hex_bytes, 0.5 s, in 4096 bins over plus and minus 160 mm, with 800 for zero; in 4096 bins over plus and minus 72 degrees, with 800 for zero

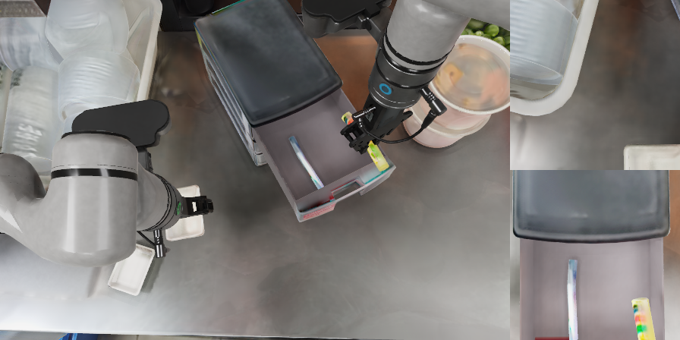R 124 517 235, -1 100 0, 88 1 47, 11. L -140 586 160, -4 98 22, 99 0 17, 55. Camera 713, -5 93 36, 100 5 0

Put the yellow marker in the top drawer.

93C7A1B2F7FA7FE840FFF8008008008008008004D2
